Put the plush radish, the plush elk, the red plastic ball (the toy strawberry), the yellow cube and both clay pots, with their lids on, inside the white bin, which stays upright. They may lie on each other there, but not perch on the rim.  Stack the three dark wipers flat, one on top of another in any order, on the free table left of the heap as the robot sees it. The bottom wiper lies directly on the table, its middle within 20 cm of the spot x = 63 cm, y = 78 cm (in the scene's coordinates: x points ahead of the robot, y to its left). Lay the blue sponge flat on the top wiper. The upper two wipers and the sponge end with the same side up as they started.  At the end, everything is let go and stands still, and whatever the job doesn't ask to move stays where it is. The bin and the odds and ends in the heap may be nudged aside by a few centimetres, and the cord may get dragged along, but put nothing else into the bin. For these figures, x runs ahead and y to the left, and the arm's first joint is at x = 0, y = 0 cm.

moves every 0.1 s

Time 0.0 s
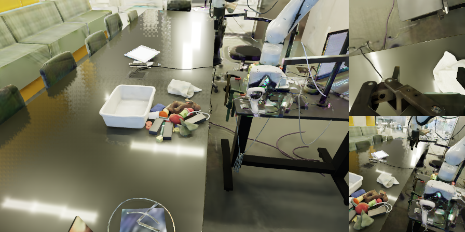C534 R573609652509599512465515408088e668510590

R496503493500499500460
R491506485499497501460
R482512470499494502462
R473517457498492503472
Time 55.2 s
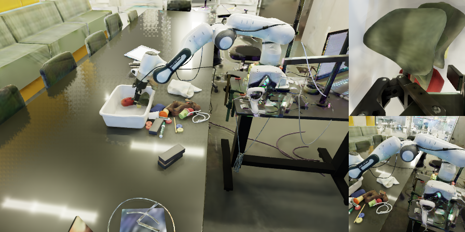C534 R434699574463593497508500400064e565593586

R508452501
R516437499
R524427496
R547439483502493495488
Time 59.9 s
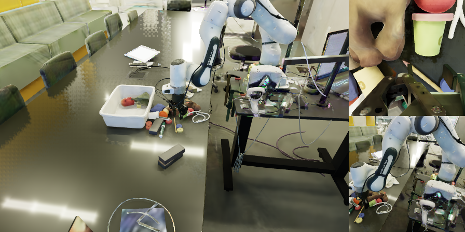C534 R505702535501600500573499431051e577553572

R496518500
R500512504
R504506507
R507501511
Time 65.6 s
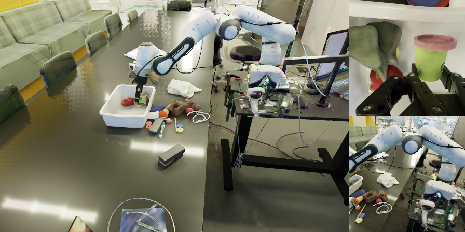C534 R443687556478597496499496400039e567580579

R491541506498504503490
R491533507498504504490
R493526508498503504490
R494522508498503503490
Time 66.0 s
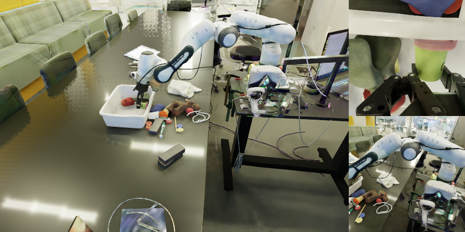C534 R444697556478597496499496400039e566589579

R494514508498503503490
R492507507498503503490
R492503507498503503490
R492501507498503503490
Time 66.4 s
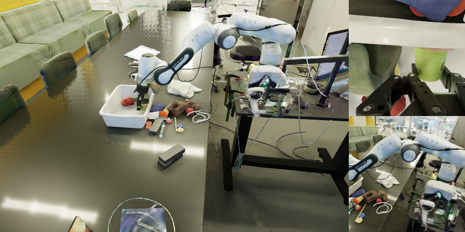C534 R444699556477597496499496400039e566591579

R493501507498503503490
R493502507498503503490
R495503506498503502490
R497503504
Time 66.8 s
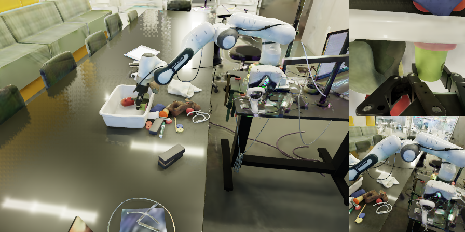C534 R442700558475597496497495400039e566591580

R498501501
hold
R500499498
hold
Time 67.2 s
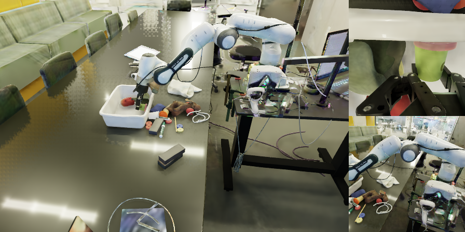C534 R442700558475597495496493400039e566592581

hold
hold
hold
R501500501501500500514
R501500501501500500509
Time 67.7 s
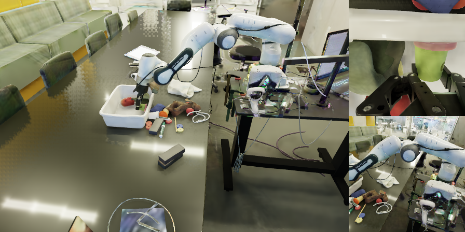C534 R442700558475597494496493400042e566592580

R501500501501500500509
hold
hold
hold
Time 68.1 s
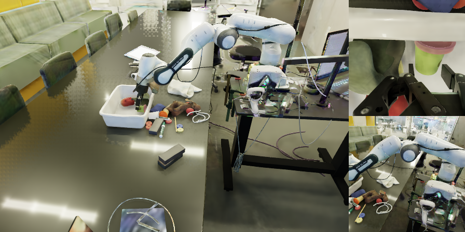C534 R442700558474597495496493400048e566592580

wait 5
R502491501
R503481501
R504464501
R507449502
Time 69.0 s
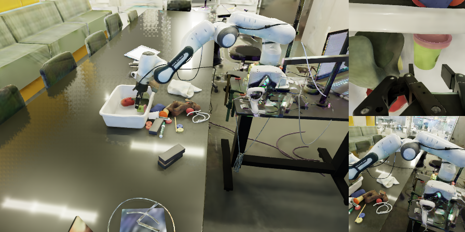C534 R441695558473596495496494400048e566587580

R517434502
R528425502
R556443499501506497515
R581464497502512495515
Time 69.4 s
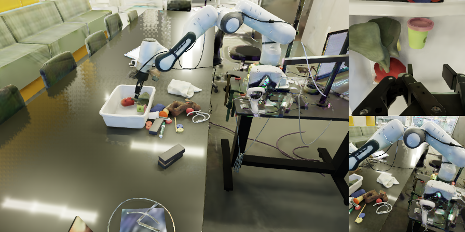C534 R444676557471596495493493400056e569568579

R602490495502516494512
R618513496502517492500
R627527500502517491500
R626529503502517492500
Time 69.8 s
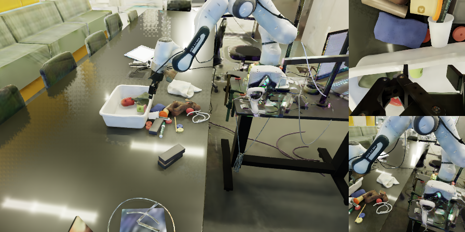C534 R470678553476597501476495403063e579548572

R617520502502517494500
R607509498501517496500
R600503495501516497500
R595502494501516498500
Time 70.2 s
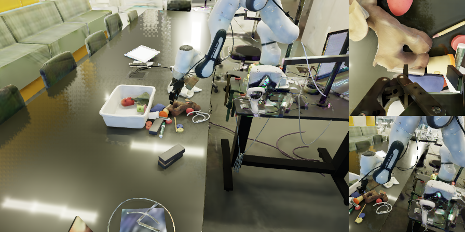C534 R502685553481598507460499408063e589539565

R582504495500515498500
R570508495500514498500
R546510498499510499500
R525512500499506500500
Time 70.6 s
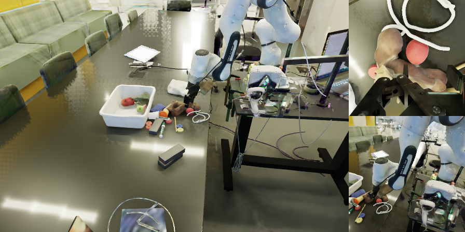C534 R523690551484598511449501414063e597535559

R508507501499503501500
R498503500
R494501498
R493500497
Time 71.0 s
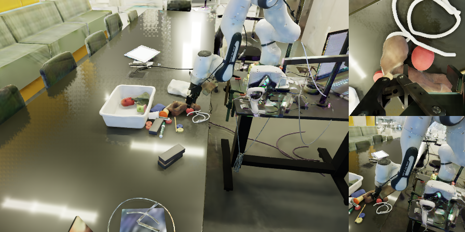C534 R525691552484598511448501415063e597535559

R494500497
R494500497
R494500497
R495501497
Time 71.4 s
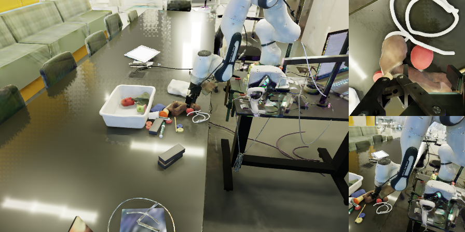C534 R525691552484598510446500416063e597535559

R495501498
R497502499
R498502500
hold
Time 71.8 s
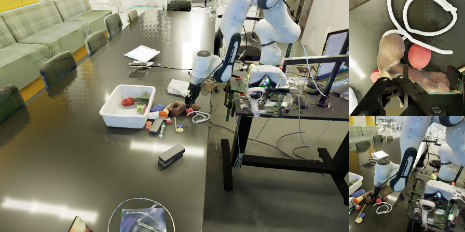C534 R524691552483598510447500415063e597535558

hold
hold
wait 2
R500506502500500499493
R499513503500500499493
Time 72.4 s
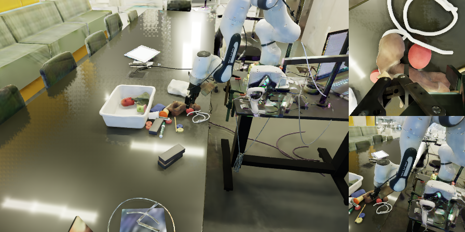C534 R524692552484598511447500415058e596536558

R497523505500501499495
R495531505
R494531504
R493529502
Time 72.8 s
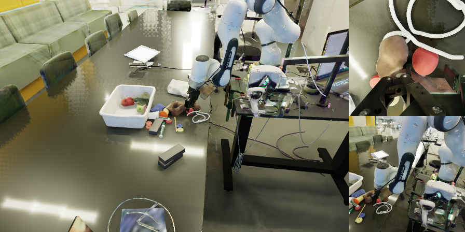C534 R523698554485598512447502415055e593541556

R493525501
R494522499
R496514499
R499507499
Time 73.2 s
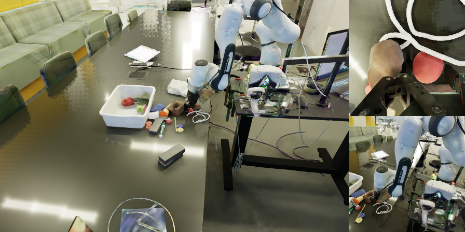C534 R522704554485598512447502415055e589546555

R499502499
hold
hold
hold
R500500499498500501460
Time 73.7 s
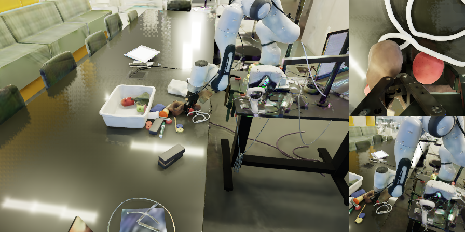C534 R522705554484598512447502415054e589546556

R500500499498500501460
R501500500499500500460
R502500500499500500460
R503500500500500499460
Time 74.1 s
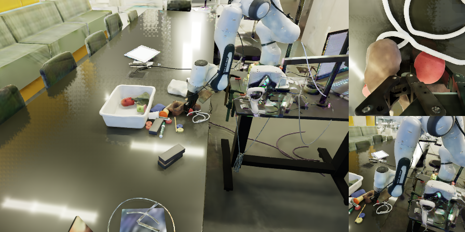C534 R521704554484598510447500415042e588546557

R503500500500500499460
R503500500
R503500500
R503500500
R503500500
R503500500
R503500500
R503500500
R503500500
R503500500
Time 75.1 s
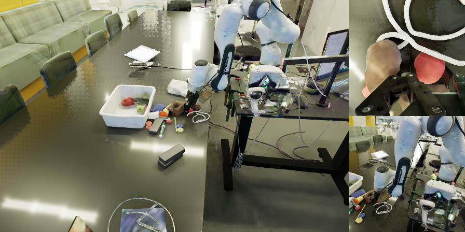C534 R522704554484598510447500415042e588546557

R502500501
hold
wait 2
R502491502
R504482502
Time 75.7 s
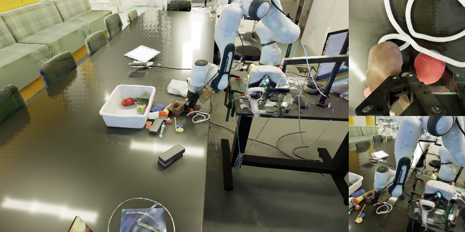C534 R523704554485598510447501415042e589545557

R504465502500498502490
R502450501500497503490
R492432501500494506490
R484420501501492507490
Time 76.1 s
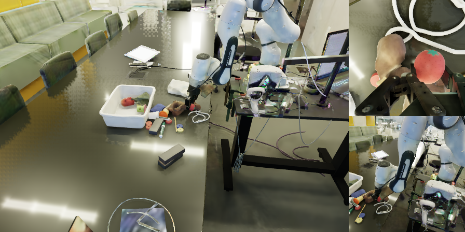C534 R523693555483598509449499414042e593538560

R461428502501489509490
R441440503501488510490
R422459505501488511490
R409475507502488510490
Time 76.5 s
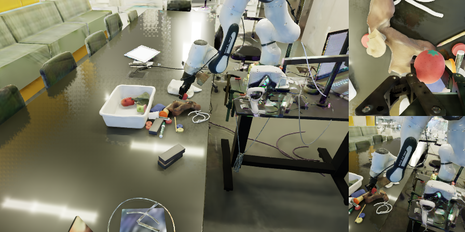C534 R508676555473596506460495409042e598530565

R400485506502488510490
R396491503502488510490
R394495500502488510490
R393497498501488510490
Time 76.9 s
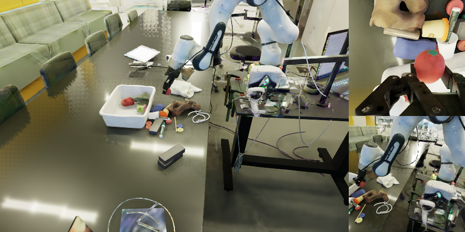C534 R486670557466594504469493405042e590535570

R393498497501488510490
R392498497501489510490
R398506497501489510490
R404514496501489510490
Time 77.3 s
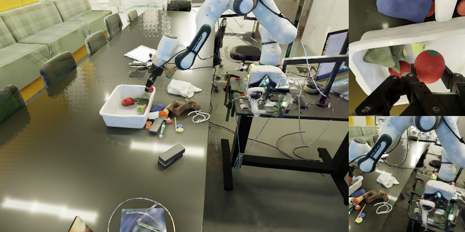C534 R456667559457590499482490402042e578548576

R420530493501491508490
R433542492501494506490
R449553490501497504490
R459558488501498504490
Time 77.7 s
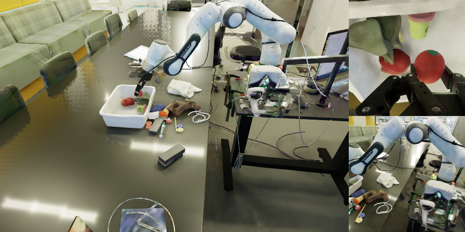C534 R441677559455589497486490401042e570566579

R466558487501498504490
R470556487501498504490
R474547489501498504490
R478539490501499504490
